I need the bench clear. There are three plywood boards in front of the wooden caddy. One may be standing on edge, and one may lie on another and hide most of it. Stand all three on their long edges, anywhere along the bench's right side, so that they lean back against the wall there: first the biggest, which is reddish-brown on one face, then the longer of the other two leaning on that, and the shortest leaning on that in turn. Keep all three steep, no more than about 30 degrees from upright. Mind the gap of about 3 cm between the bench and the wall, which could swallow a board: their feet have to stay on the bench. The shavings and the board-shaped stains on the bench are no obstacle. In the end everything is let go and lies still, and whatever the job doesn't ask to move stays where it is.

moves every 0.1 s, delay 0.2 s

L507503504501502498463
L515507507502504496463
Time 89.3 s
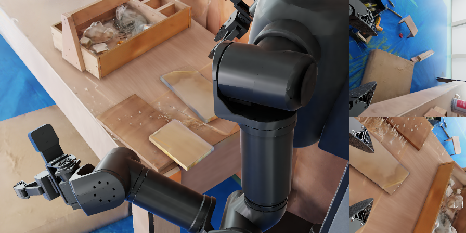C545 R525725551445582514527501596093e609685484 L412723426446558561575502566092e528686367

L525512511504507494468e502496481
L531514513504509493485e502494476
L530516509503508493500
L531514512504508492500
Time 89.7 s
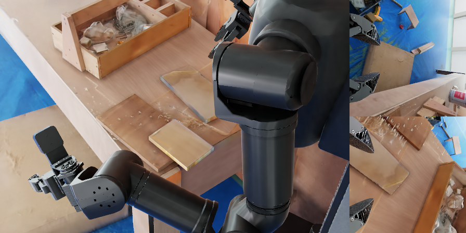C545 R525725551445582514527501596093e609685484 L419725430454558567580494560057e529685364

L533513511504508492500e502495483
L535512511505508492500e502494481
L535514508504508491500
L536514509505508491500
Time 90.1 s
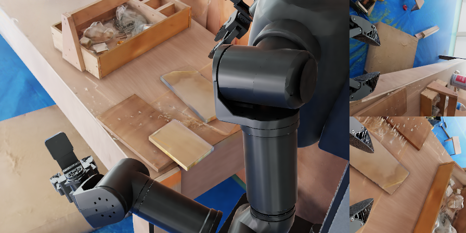C545 R525725551445582514527501596093e609685484 L431730435468557576585482550056e530684358

L535512509505507491500
L535514510505506490500
L535514511506505490500e502496490
L535514512506505490500e502496490
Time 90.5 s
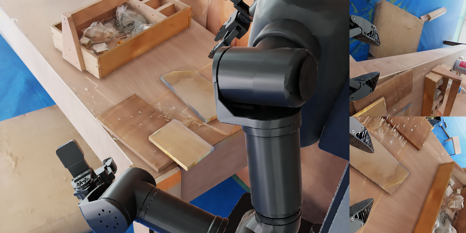C545 R525725551445582514527501596093e609685484 L445734439483554582586468539056e532682355

L536516507505505489500
L536513509506504489500
L534512508506503489500
L536510507507503489500e505497494
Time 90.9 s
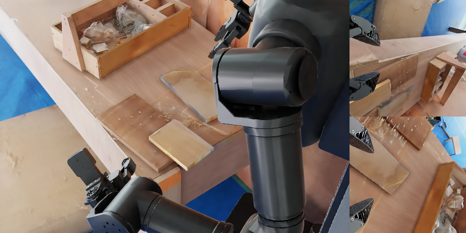C545 R525725551445582514527501596093e609685484 L459739443496548588583452530056e534681352

L537510506507502488500e505496492
L533512502505502489500
L533509502506502489500
L535507502507501487500
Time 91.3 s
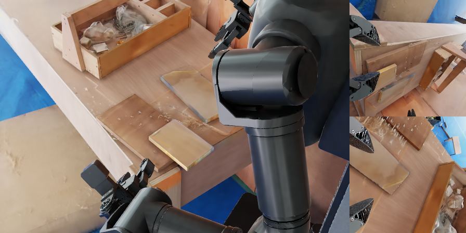C545 R525725551445582514527501596093e609685484 L473742446506539592575438521056e536681351

L530507501505500489500
L530507499505499488500e505497494
L534505499507499485500e505496493
L526508496504500489500
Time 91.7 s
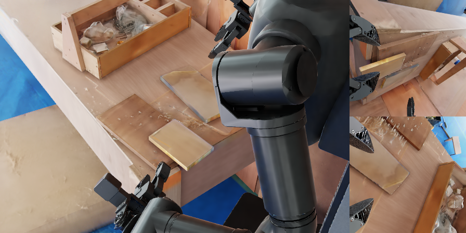C545 R525725551445582514527501596093e609685484 L485744447512529595564425515056e540681351

L521506500505498490500
L523503503507496486500
L526506504507494483500e508500502
L523507504507493483500e506500501
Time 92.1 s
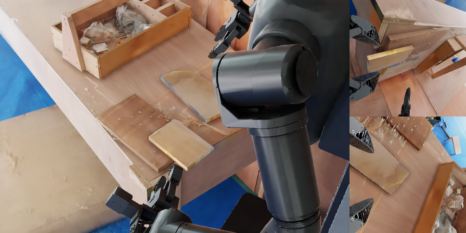C545 R525725551445582514527501596093e609685484 L494746446514518597550414509056e542680351

L522510501505493484500
L520510500505492483500
L517509500505492484500
L513510498503492487500e502500500
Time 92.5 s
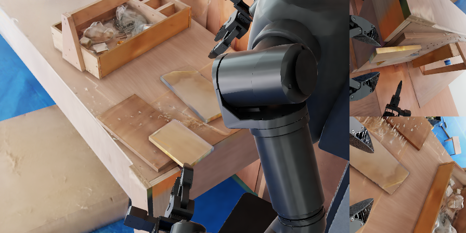C545 R525725551445582514527501596093e609685484 L503748448507506600528404504056e545680352

L509508497502494490500e499499496
L511510496501497492500
L507507497501496493500
L505505498501496494500
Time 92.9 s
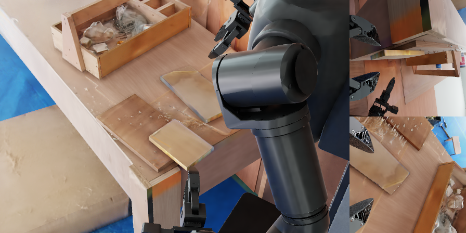C545 R525725551445582514527501596093e609685484 L507751447498501600511401502056e547680354

L505506497501496494500e497499495
L504506497501496495500e494499493
L508508497500499495500
L505504499
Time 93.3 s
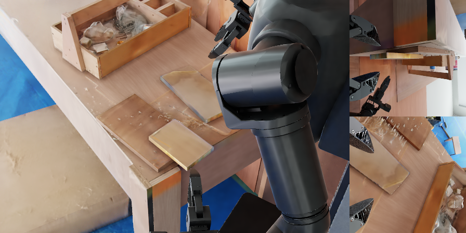C545 R525725551445582514527501596093e609685484 L508753446491499600503400500056e547680354

hold
hold
hold
L495501516e498504509
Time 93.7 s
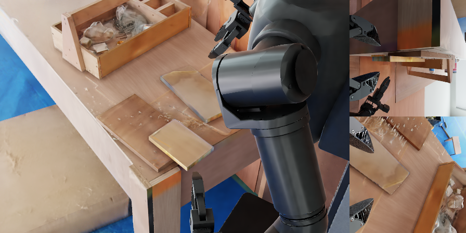C545 R525725551445582514527501596093e609685484 L510754446491500600500400500056e546681354

L486502548e491511527
L483498559e489513532
L490495537e494507519
L498499509
L501502499
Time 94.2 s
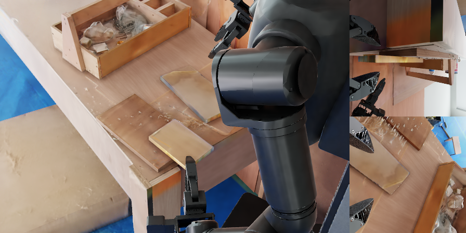C545 R525725551445582514527501596093e609685484 L505754462491499600500400499056e543684362

hold
hold
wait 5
L500500500500499501460
L500500500500499501460
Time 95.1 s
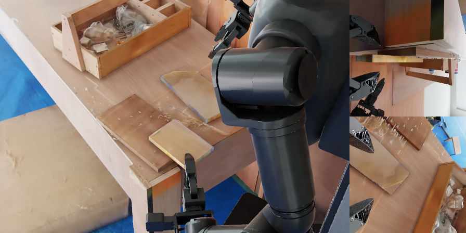C545 R525725551445582514527501596093e609685484 L505754462491500600500400500056e543684363

L500500500500500500460
L499500500500500500471
L499500500500500500483
L499500500500500500484
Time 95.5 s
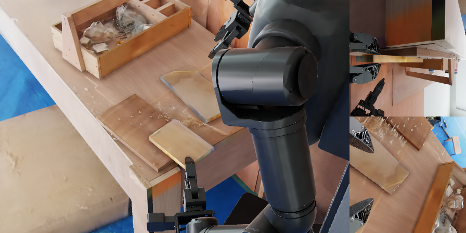C545 R525725551445582514527501596093e609685484 L506754462490500600500400500016e543684363

L499500500500500500484
L499501500500500500484
hold
hold
hold
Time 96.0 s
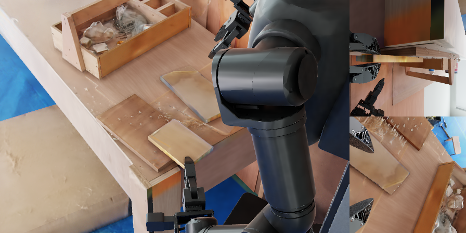C545 R525725551445582514527501596093e609685484 L505754462491499600500400499016e543684363

hold
L501498503499500501490
L501495506499501502490
L504484517500504505490
L507474527500507507490e495498489
L507470534501507508490e491499490
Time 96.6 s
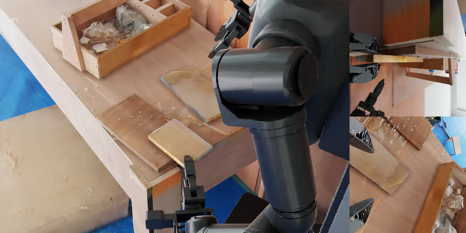C545 R525725551445582514527501596093e609685484 L505753464492501600502400501016e543684362

L508475534500507508490
L507478533500506507490
L501483534499505507490
L499488538498505507490e483505510
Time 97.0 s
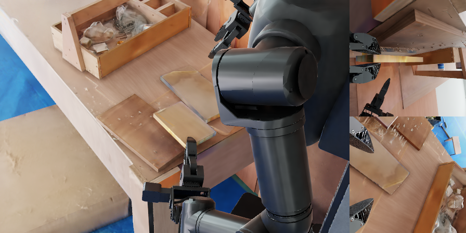C545 R525725551445582514527501596093e609685484 L507745477501503600514401503016e540684361

L498489540498504507490e478505512
L500492525499503504490
L501493525498503504490
L498494532496504507490
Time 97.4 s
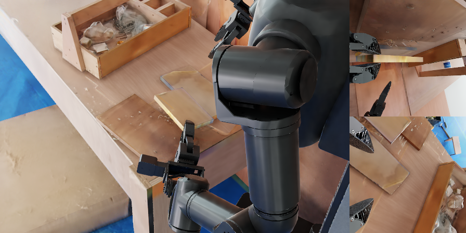C545 R525725551445582514527501596093e609685484 L506742489504508600522403507016e535685365

L497486541498504508490e480504518
L498488528499503505490e481502510
L500492525497503506490
L497494530495503509490
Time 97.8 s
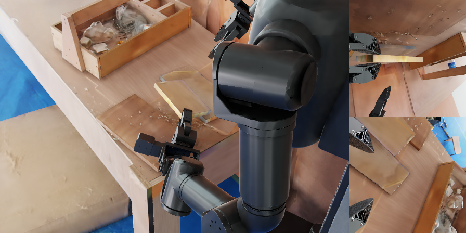C545 R525725551445582514527501596093e609685484 L504741500507514599531405511016e530687370

L496485539497504510490
L494484540496503511490e478500522
L493486539494503512490e475498521
L497488530495503510490
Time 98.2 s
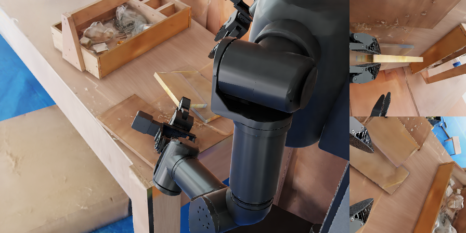C545 R525725551445582514527501596093e609685484 L502740512508523597542411518016e525687377

L494488529495502512490
L492487532493501515490
L487481534493501516490e477494524
L485480531493500516490e474492522
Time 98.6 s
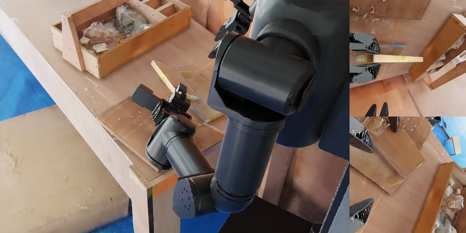C545 R525725551445582514527501596093e609685484 L498739523504535593558423527016e518686385

L482483524493499518490
L482485520493499517490
L481482518494498516490
L478481515495497516490e481490516
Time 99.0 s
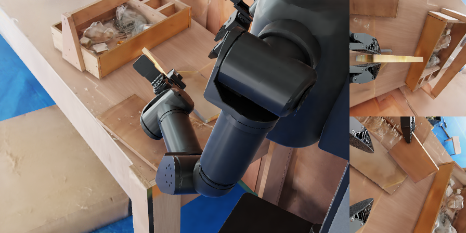C545 R525725551445582514527501596093e609685484 L490734533492547588573443537016e510683393

L489486510497499510490e481492508
L492494507495499510490
L489502505492497513490
L494505507491497512490
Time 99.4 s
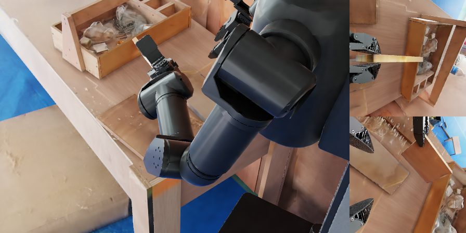C545 R525725551445582514527501596093e609685484 L482730537479551583581461544016e504680399

L501507507492498508490e495492518
L504509505493498506490e494492516
L503504504496499505490
L504503504496500505490
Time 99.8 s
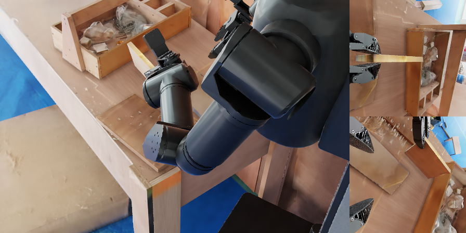C545 R525725551445582514527501596093e609685484 L478734537466558574582481553016e503678406

L500503503495499506490
L500503503495498507490
L501503503496498506490e495492513
L502503503496499505490e493491512
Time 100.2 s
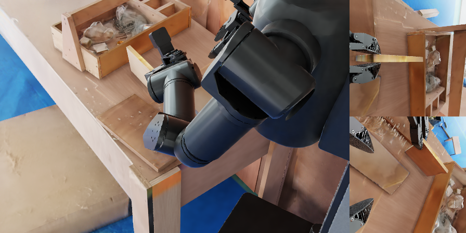C545 R525725551445582514527501596093e609685484 L478736537460560569582490556016e503676409

L498500502495500507490
L500499502498500504490
L503496505
L503498503
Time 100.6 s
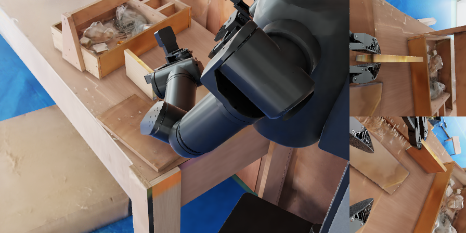C545 R525725551445582514527501596093e609685484 L477738537454561564581500559016e501674413

L503497503
L503497503
L503497503
L503497503
L502498502
L501499501
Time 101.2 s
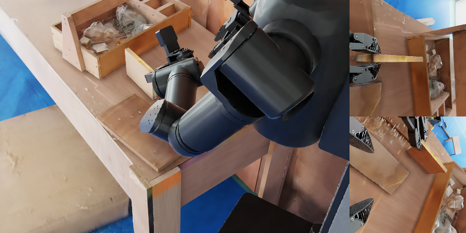C545 R525725551445582514527501596093e609685484 L477738537453561565581500558016e501674414

hold
hold
L500500500500500500540
L500500500500500500540
L500500500499500500535
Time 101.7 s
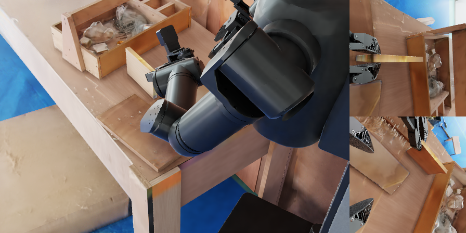C545 R525725551445582514527501596093e609685484 L477737538454560565581500558018e501674414

L500501499499500500517
L500502499499500500505
L500503498
L500502498
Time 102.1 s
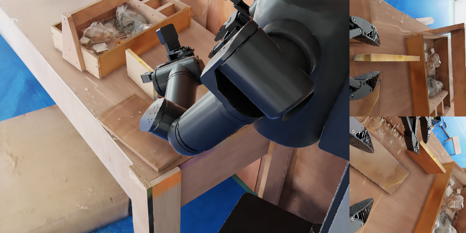C545 R525725551445582514527501596093e609685484 L477737538454560565581500558055e501673414

hold
hold
hold
hold
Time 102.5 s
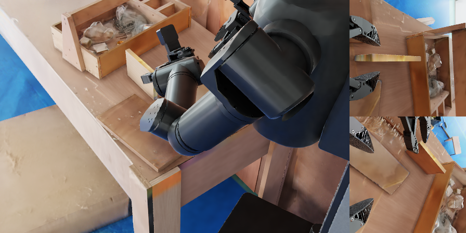C545 R525725551445582514527501596093e609685484 L477737538454561565581500558055e501673414

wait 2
L500500500501500497500
L501500499502499494500
L501497497504499488500
L503495496505499483500
L498488495507498483500
L497484496508498483500e483498482
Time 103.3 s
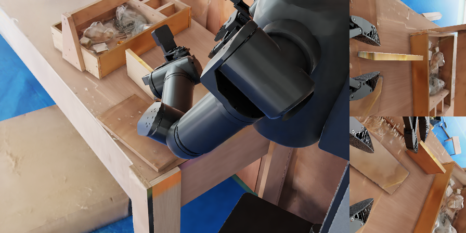C545 R525725551445582514527501596093e609685484 L479737537462564567581488558055e499674411

L497483493508500483500e481497479
L495481492508501485500
L507494486507504486500
L519508480505507487500
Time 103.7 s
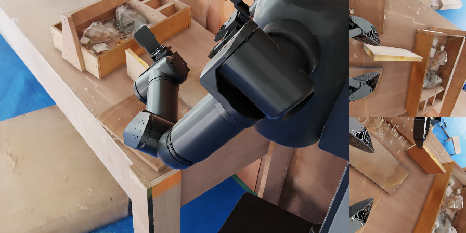C545 R525725551445582514527501596093e609685484 L480731535478565573574462556055e494674404

L515513483502505491500
L514511485501505493500
L521512484502507492500
L525518478501507491500
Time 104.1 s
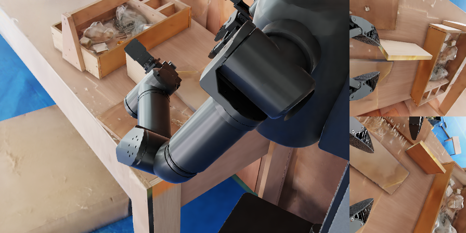C545 R525725551445582514527501596093e609685484 L486733529494562578571447547055e492675395

L516513485500504494500
L517510485501505494500e496499488
L523508482502506491500e496499484
L525514475501507491500
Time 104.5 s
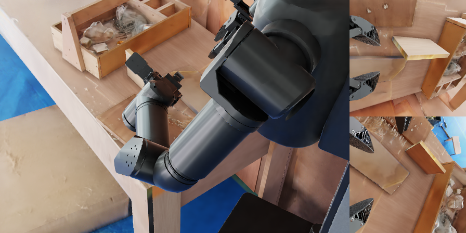C545 R525725551445582514527501596093e609685484 L494738523508561579568439540055e491676389

L517509484501505494500
L517507482501504494500
L522505478502505491500
L527509472501506489500
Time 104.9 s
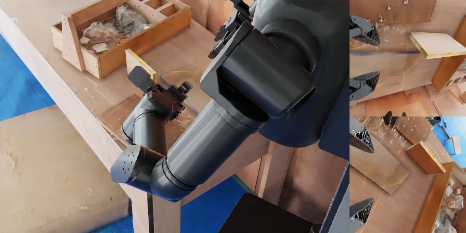C545 R525725551445582514527501596093e609685484 L502741515521557579564431533055e490675384

L517506482500504493500
L516503482501504493500
L521500477503505491500
L525504470501505490500
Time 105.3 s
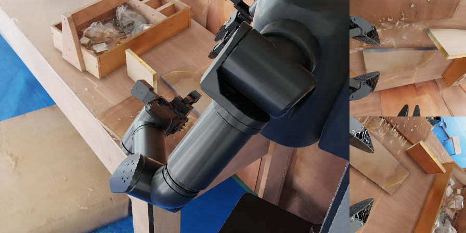C545 R525725551445582514527501596093e609685484 L510743507533553578558423527055e490675378

L517503481500503493500
L515499482501503493500
L519496476502504490500
L523499469502505489500
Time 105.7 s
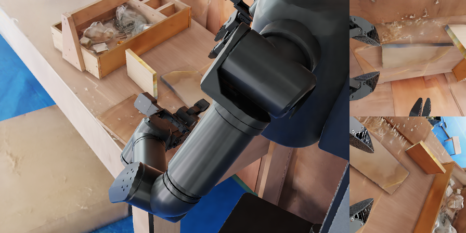C545 R525725551445582514527501596093e609685484 L518743498543546577549416522055e490675373

L515500480501503493500
L512499479501502491500
L515495474503501487500
L511502474501501490500e508501486
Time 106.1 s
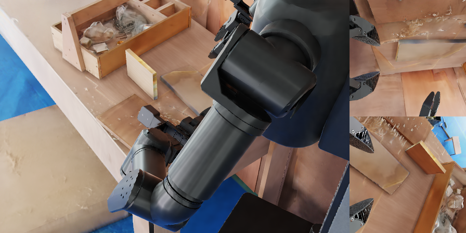C545 R525725551445582514527501596093e609685484 L525741489553538576539410517055e491674368

L499511477501496490500
L485514481504490488500
L480522475503488489500
L479524473503489491500
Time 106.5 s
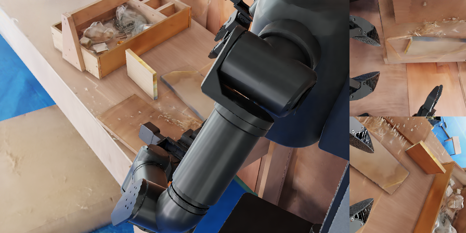C545 R525725551445582514527501596093e609685484 L528741480557524579523404513055e493675363

L480520478503490493500
L482519476502491495500
L483515474503491496500
L482518470503491496500
